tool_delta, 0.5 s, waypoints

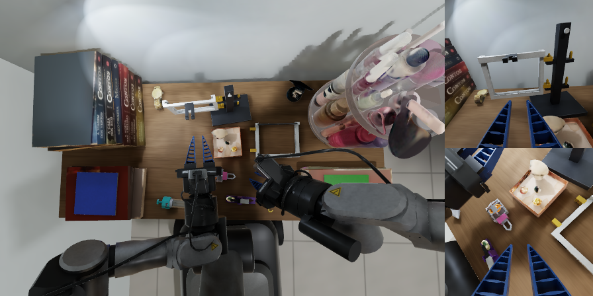R 66 616 -42, -52 84 19, 63 22 74, 22. L -96 589 64, -7 5 100, 100 7 7, 22. Camera 700, -5 100 7, 100 5 0

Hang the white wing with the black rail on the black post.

R539567518467459564508 L498497499501500500501
